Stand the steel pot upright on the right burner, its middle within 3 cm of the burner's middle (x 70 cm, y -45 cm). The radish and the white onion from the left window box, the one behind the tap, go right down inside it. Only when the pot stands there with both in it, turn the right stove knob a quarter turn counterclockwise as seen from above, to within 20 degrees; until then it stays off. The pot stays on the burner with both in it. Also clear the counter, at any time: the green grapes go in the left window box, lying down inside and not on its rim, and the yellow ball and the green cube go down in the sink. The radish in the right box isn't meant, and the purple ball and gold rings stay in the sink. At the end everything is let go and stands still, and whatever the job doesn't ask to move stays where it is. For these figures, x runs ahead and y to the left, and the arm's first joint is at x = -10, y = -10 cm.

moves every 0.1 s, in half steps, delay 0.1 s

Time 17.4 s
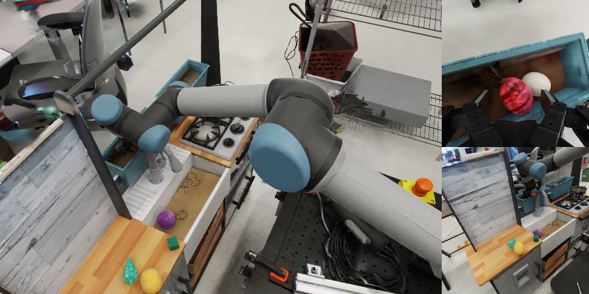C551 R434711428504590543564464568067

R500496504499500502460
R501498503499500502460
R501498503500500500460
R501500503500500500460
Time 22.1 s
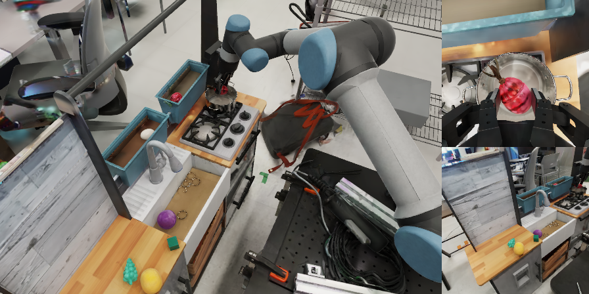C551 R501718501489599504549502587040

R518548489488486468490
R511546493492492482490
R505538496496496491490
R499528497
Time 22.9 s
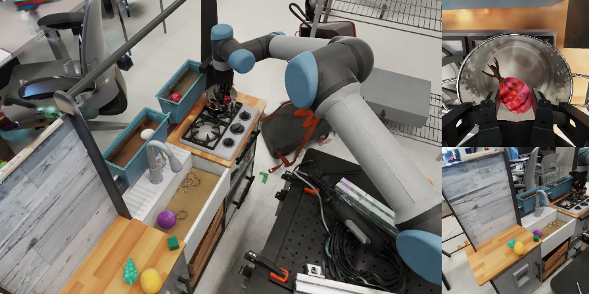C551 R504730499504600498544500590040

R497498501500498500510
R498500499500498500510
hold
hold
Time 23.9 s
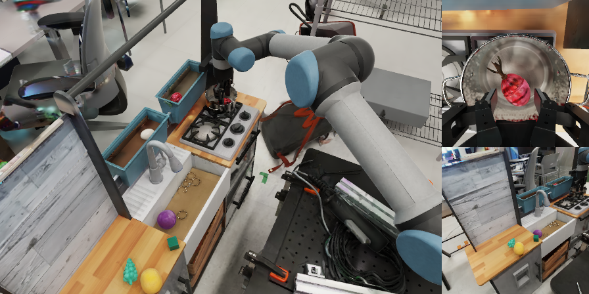C551 R504726499504600497543501590050

R466408471504500509500
R442418448507500516500
R416432422511498520516
R406436414512498523516
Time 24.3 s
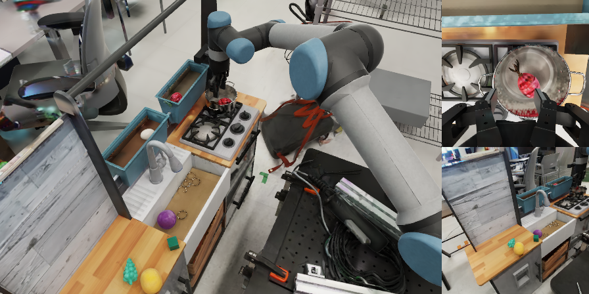C551 R495712491497600501542501591052

R399444406512500523515
R398444405512500523500
R398446405510500522500
R396448404510498522500
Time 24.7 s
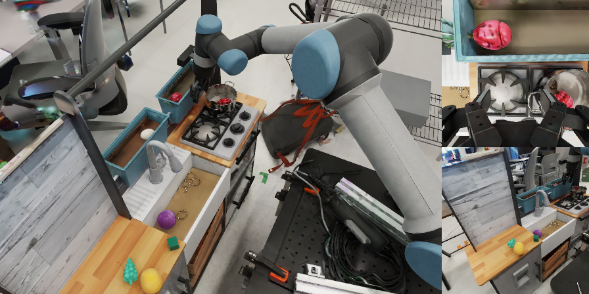C551 R477704474483598508542500591067

R395454406510500519500
R392458402509500517500
R392466404508500514500
R390472403506500513500
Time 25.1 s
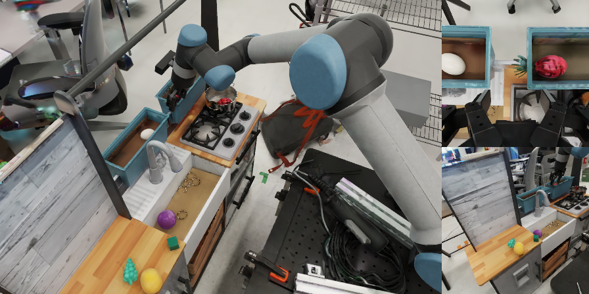C551 R458698456472595513541500591067

R395482410506500513500
R402490417505500512500
R430498442505500507500
R451500461504500505500
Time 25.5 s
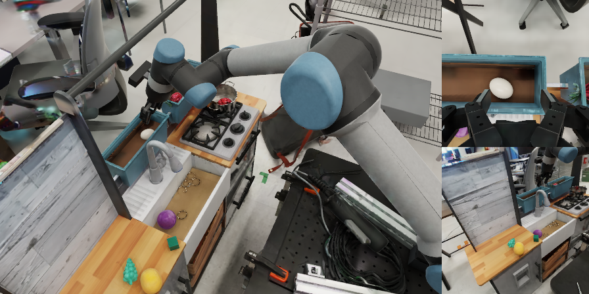C551 R440696440466593516541500591067

R479500484
R490500494
R499498502
hold
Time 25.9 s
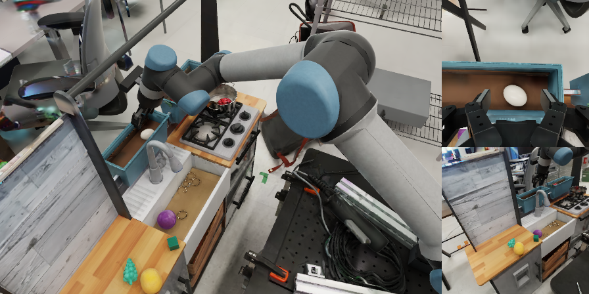C551 R437696438465592517541499591067

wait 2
R502512501498502496492
R502524501495504493492
R500546500488506484493
R500560500487506479500
R500562500486504476500
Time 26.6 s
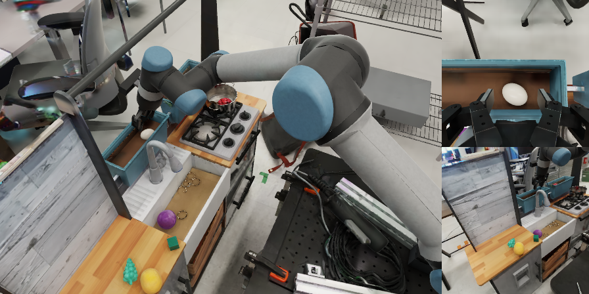C551 R438702438473596512544500590059

R501558498488502477500
R499542497492500482500
R499532497494500487500
R501522498496500491500
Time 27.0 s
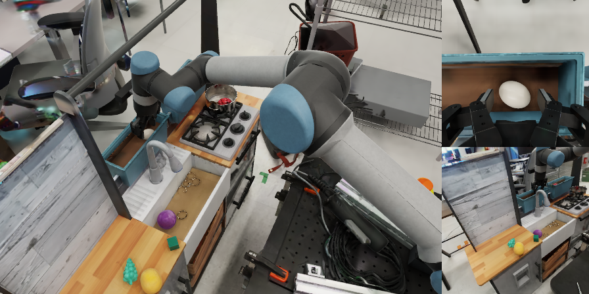C551 R438710438485599507544500590059

R500522500496500491500
R500514500499500495500
R500508500
R501504498500500500460
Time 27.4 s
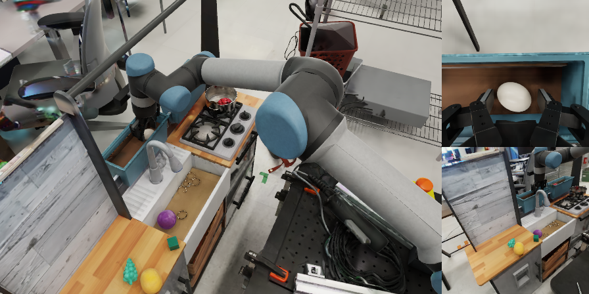C551 R438713438489599506544500590059

R500500500500500500460
R500500500500500500460
R498500499500500500460
R500500500500500500460
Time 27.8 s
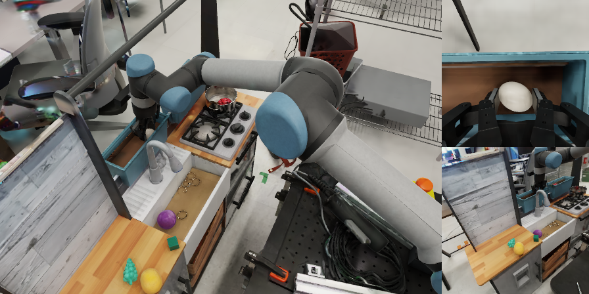C551 R438713438489599506544500590043

R500500500500500500460
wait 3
R500488500501500505490
R500476500505500512490
R499456502508500518490
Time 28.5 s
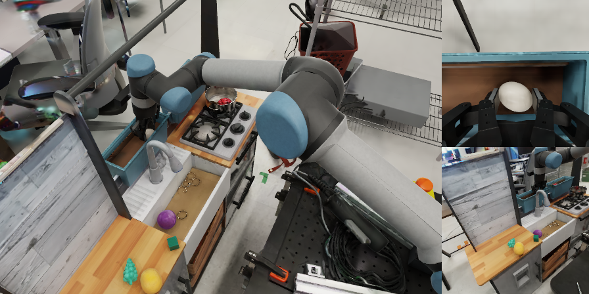C551 R438712438486599506544500590043

R498442503512500523490
R503424506514500529490
R508412509516500532490
R534424533513500526490
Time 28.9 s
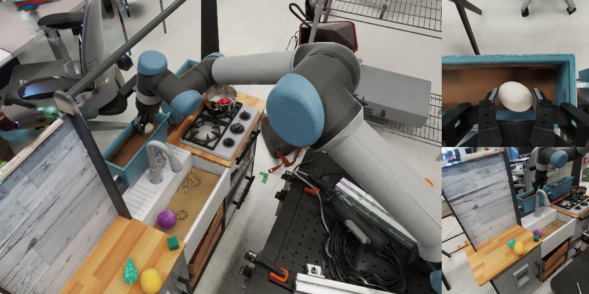C551 R438701438470594514544501590043

R554444554510500519490
R584468583506500510490
R599476598504502509490
R610484606501504503490
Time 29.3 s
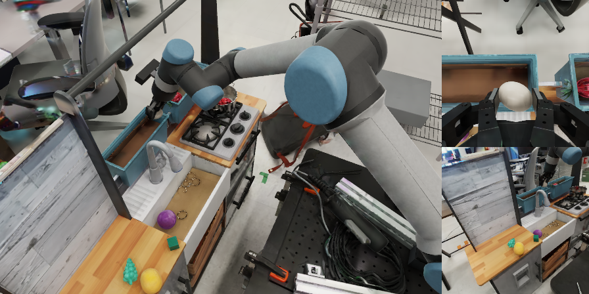C551 R451695451462591518544501590043

R613488604499506502490
R610504602497508501490
R606520604497508501490
R598538607498508503490
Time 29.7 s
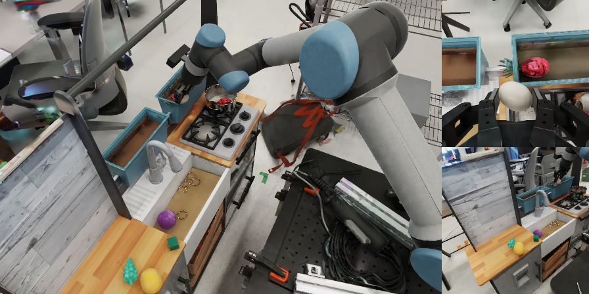C551 R471696469462591518548502587043

R595550607498508503490
R591560607499508506490
R587564605499508506490
R580564598499508506490
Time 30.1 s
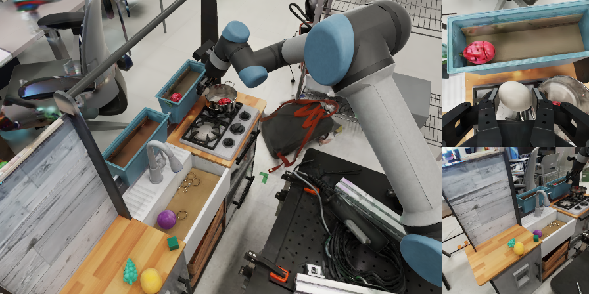C551 R488706488460590519553505585043

R574560593500508504490
R553544569501506503490
R537530549
R516514521
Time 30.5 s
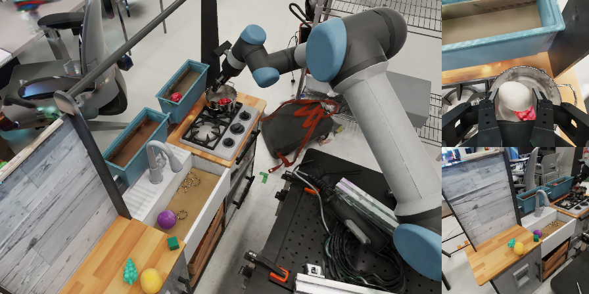C551 R498714501459589521556506583043

R507506511
hold
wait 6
R497514501
R495526501
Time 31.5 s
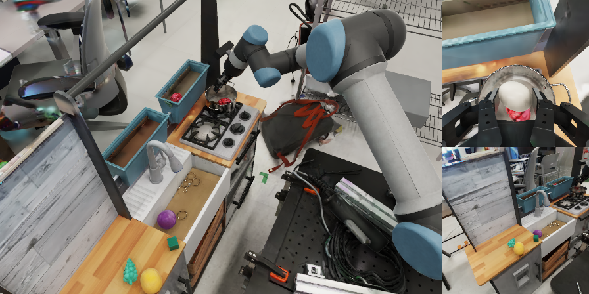C551 R499716503459589521556506583043

R488548505
R481560505
R480554507
R482540503
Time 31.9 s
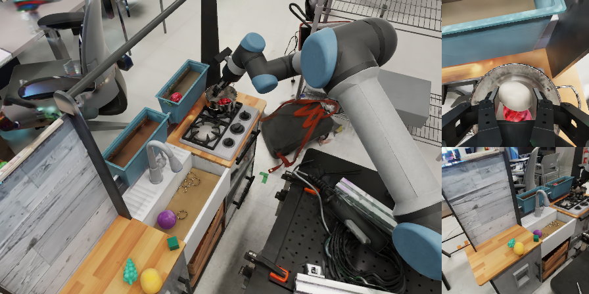C551 R496725504459589521556506583043

R486524504
R487522502
R491510500
R495504497
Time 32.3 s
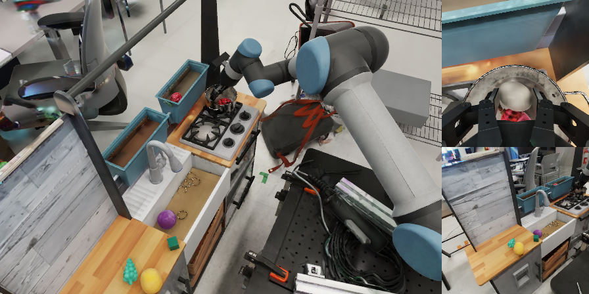C551 R495729505459589521556506583043

R498500496499498502514
R497500498499498502509
R497500498499498502509
hold
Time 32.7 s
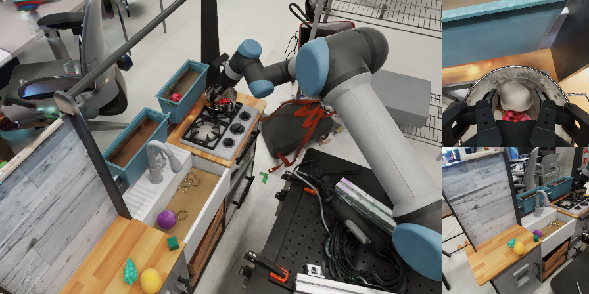C551 R494729505458589520555507583052

hold
hold
hold
hold
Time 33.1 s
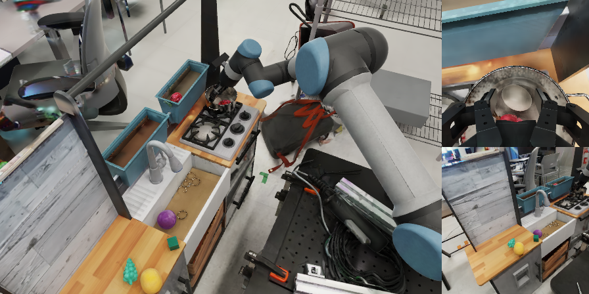C551 R494729505458589520555507583052

hold
R506488497
R513474494
R522444490
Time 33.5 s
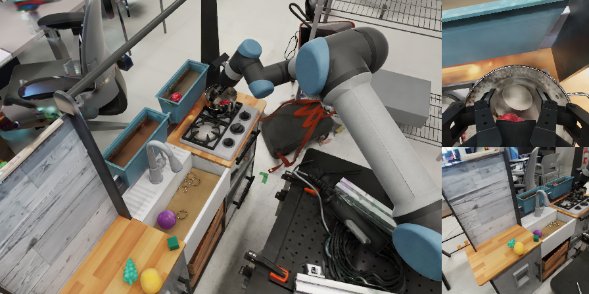C551 R495728504458589520555507583052

R527420493500502500500
R543420485490514497500
R555436481482528492500
R572466470471546486476
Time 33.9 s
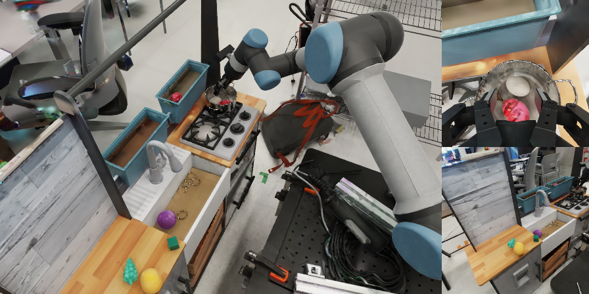C551 R502717500462591517561511579052

R582482469466556483476
R586506466464564479479
R583516467466564478494
R570522473473556478500
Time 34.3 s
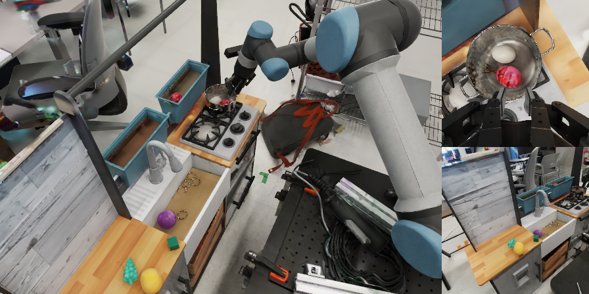C551 R516718494479597507587515548028

R559518478479548481500
R536534489487530486500
R524552495493518492500
R511556501499506497500
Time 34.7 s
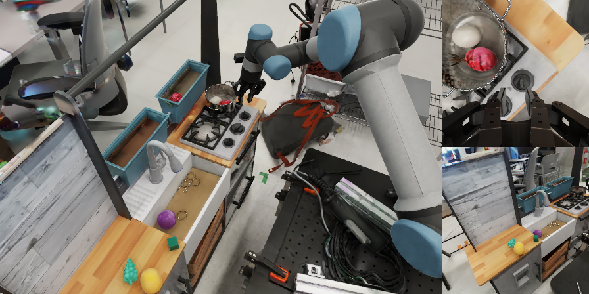C551 R524725490489599500596510526028

R505544503
R501522505
R502510504
R502500504
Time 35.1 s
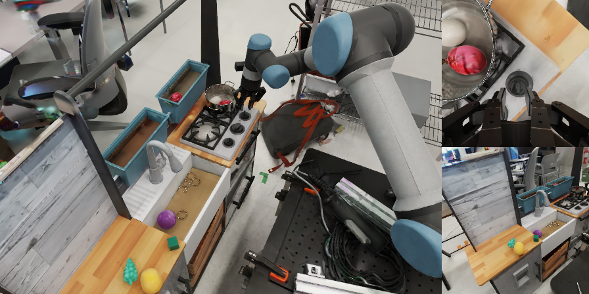C551 R525731490489599501596510525028

R502500504
R502500504
R502500504
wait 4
R500508500498504499491
R501516498498508499491
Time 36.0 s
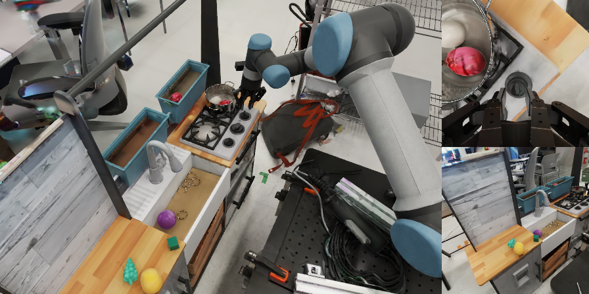C551 R525731490489599501596510524026

R501524498498508499492
R499524497500506500500
R499520497
R498516499
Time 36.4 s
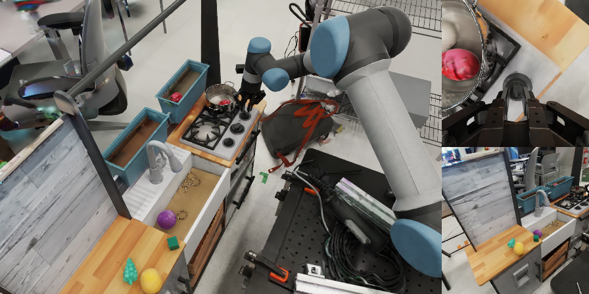C551 R525735490490599501598510520019

R499512497
R499508497
hold
hold
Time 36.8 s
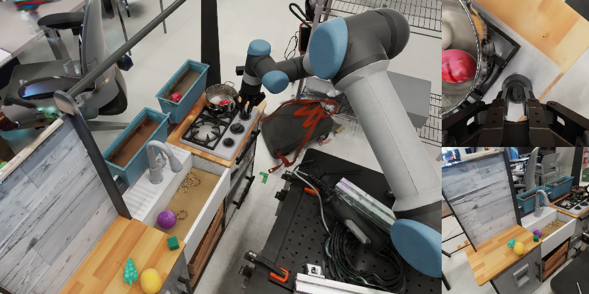C551 R525737490490599501598510520019

hold
hold
R498502499500500500495
R498502499500500500495
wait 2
R498498499500490500500
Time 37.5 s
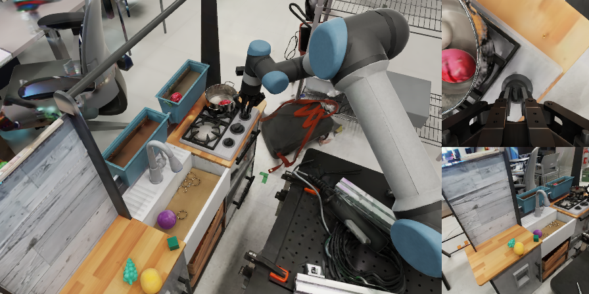C551 R525737490490599501598510520014

R500498500502480501500
R500498500504456500500
R499498502507438499500
R499498502510416499500
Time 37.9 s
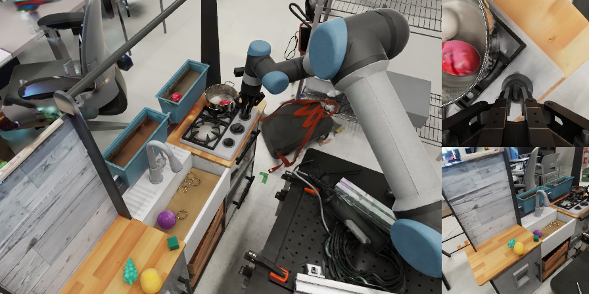C551 R525737490490599500590509542014

R499498502510406499500
R500498500510398499500
R500498500510398499500
R499498502512398500500
